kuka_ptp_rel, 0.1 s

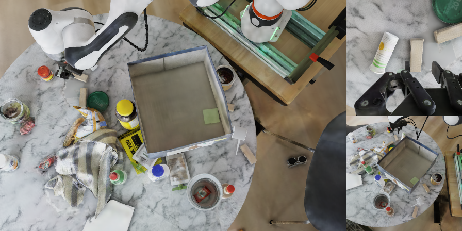R joints -26 48 -7 -77 7 127 33, 635 -384 69, 0 0 -100, 93 37 0, 44. Camera 752 231 1223, -20 -18 -96, -68 74 0

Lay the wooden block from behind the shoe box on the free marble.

PTP_REL {A1 -0.02, A2 0.83, A3 0.04, A4 -0.26, A5 0.12, A6 1.06, A7 -0.08}
GRIP(43.7)
